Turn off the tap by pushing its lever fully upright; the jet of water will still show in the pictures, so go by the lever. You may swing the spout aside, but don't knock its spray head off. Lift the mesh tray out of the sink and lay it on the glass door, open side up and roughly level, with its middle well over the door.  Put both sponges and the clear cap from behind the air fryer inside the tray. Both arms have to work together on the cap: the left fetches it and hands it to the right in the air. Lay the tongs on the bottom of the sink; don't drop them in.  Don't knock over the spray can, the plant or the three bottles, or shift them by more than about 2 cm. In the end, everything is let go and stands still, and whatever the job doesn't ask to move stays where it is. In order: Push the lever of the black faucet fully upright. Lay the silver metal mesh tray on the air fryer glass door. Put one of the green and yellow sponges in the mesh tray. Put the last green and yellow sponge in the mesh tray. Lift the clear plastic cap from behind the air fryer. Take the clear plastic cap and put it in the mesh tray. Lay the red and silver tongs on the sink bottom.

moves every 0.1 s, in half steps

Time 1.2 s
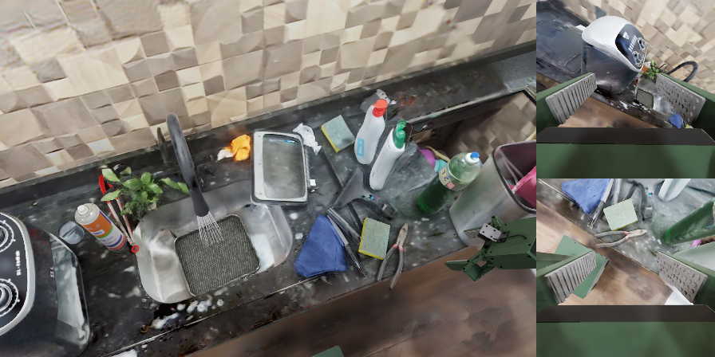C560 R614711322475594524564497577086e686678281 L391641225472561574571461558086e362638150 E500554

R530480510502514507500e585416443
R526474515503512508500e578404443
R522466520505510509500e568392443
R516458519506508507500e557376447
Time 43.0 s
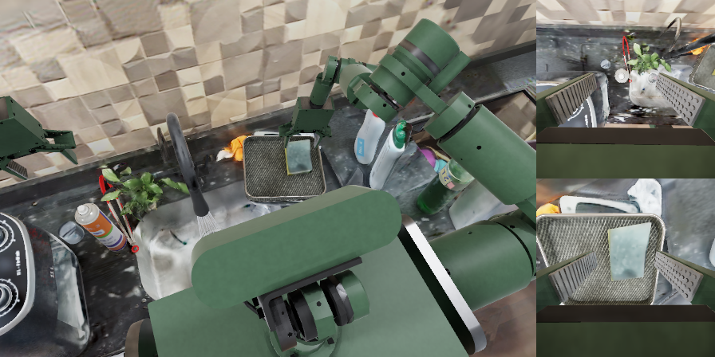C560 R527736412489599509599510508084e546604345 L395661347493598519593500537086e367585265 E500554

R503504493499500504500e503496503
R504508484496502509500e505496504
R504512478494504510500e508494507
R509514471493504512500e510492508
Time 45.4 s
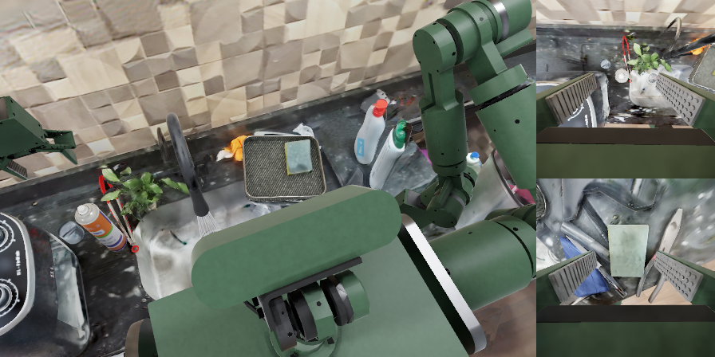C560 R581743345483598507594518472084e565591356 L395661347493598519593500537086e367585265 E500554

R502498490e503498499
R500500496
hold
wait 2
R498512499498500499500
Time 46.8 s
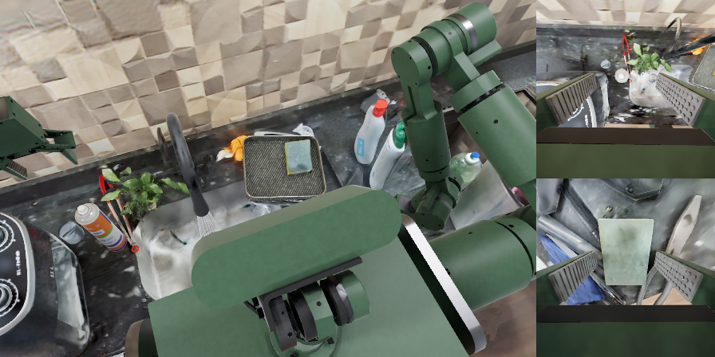C560 R580752345485599504595516472084e561601360 L395661347493598519593500537086e367585265 E500554

R498518499
R498518499
R496516499e481518493
R498510499e484510492
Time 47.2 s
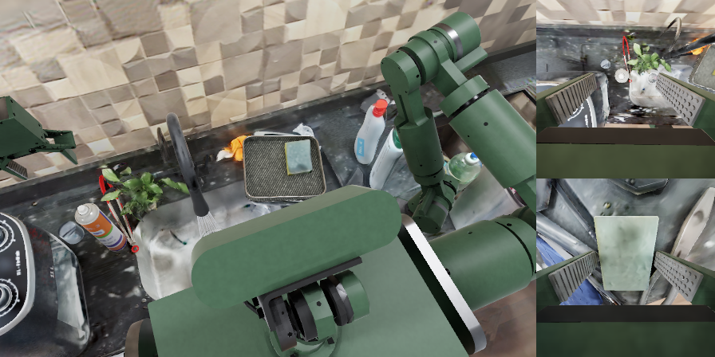C560 R580756345485599504594516471084e558606360 L395661347493598519593500537086e367585265 E500554

hold
R500498500498500499485
R500494500498500499485
R499494502500502500484
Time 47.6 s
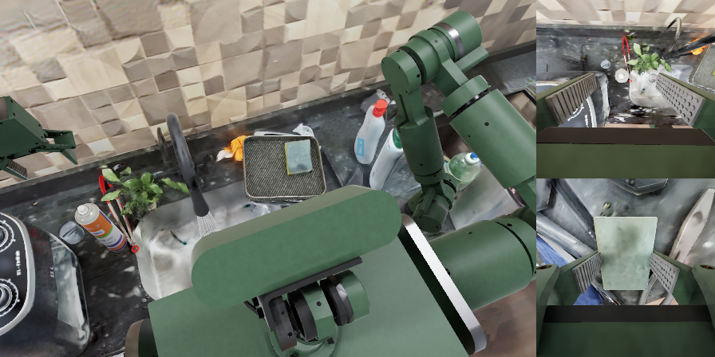C560 R580755345485599503595515472065e558605360 L395661347493598519593500537086e367585265 E500554

Re490498492
R501498498e488500491
R501498496
R501488498
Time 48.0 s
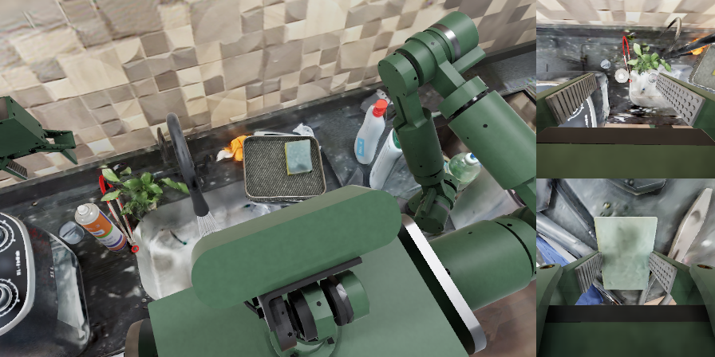C560 R580754345485599503595515471064e557604358 L395661347493598519593500537086e367585265 E500554

R500478500
R499476502
R499476502
R500476500
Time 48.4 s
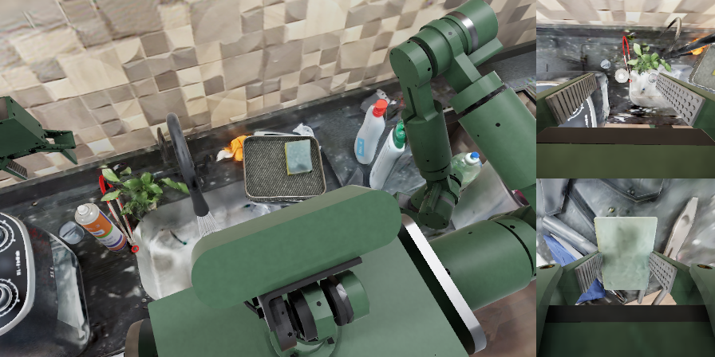C560 R580750345485599503595515471064e559598357 L395661347493598519593500537086e367585265 E500554

R498476499
R498476499
R499476502
R499476502
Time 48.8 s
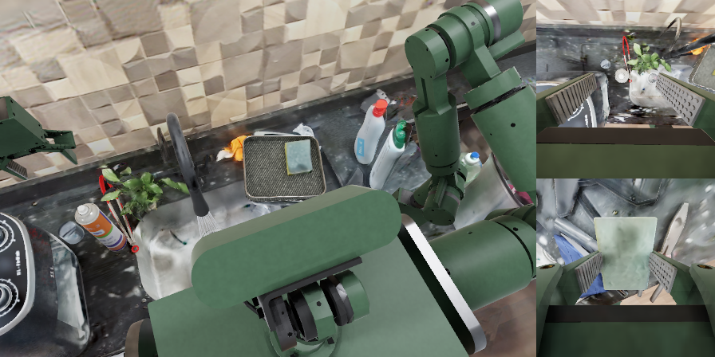C560 R580744345485599503595515471064e562591354 L395661347493598519593500537086e367585265 E500554

R500476500
R500488500
hold
hold
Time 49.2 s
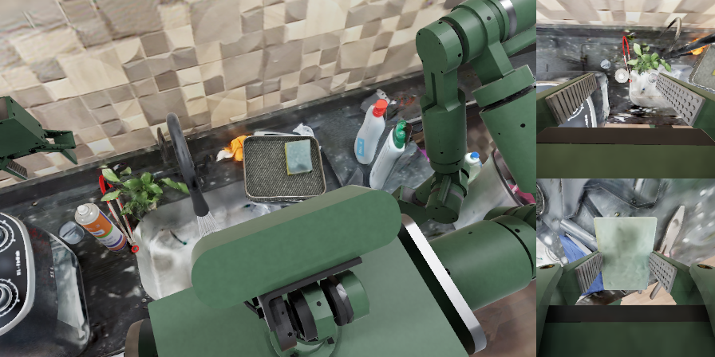C560 R580742345485599503594515471064e564587352 L395661347493598519593500537086e367585265 E500554

hold
R498500506e495500496
R489502522504500501500e493502497
R478506545507500505500e492508499
R466508564508500507500e489512500
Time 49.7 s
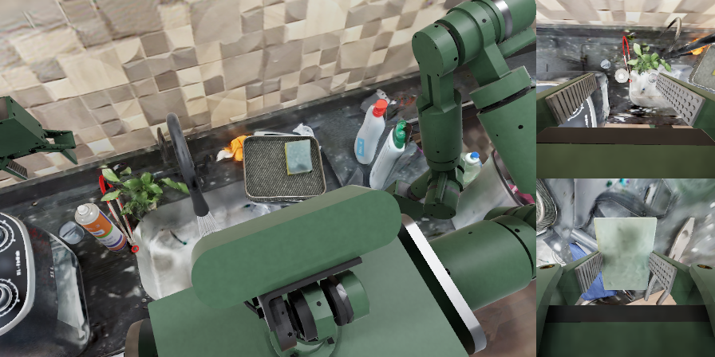C560 R576743352482598507594519471064e562588351 L395661347493598519593500537086e367585265 E500554

R455508581509500510500e487514499
R444506594510500513500e484516498
R435504601512498513500e482518497
R427500604510496513500e480520496
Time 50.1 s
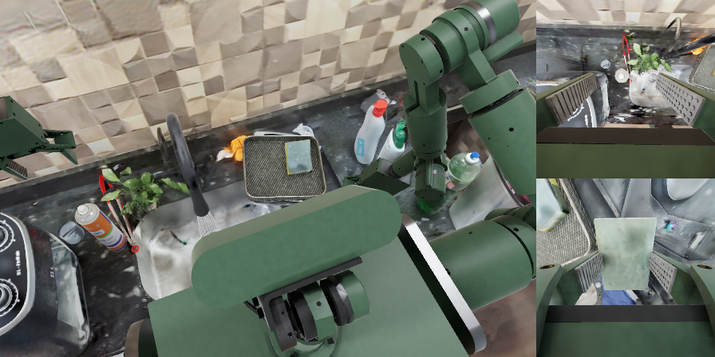C560 R562744374473595514592530474064e559592351 L395661347493598519593500537086e367585265 E500554

R418494605508494514500e478520496
R409488602507492516500e478524496
R407484588504490512500e477524493
R405482577501488509500e477526493
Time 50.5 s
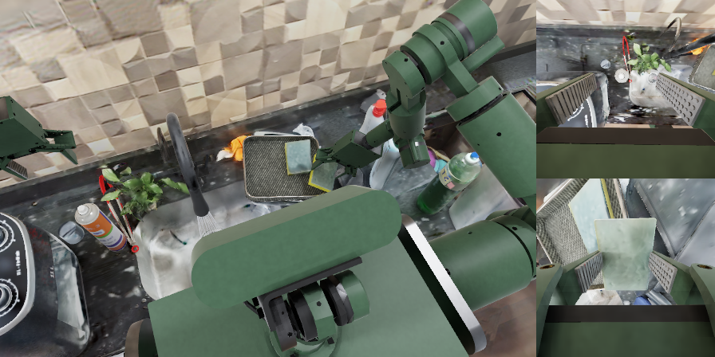C560 R541741395462591516589541480064e554597350 L395661347493598519593500537086e367585265 E500554

R406480564499486508500e477528493
R407480552498482506500e477530493
R415484535496482500500e478528491
R422486523493484495500e478526489
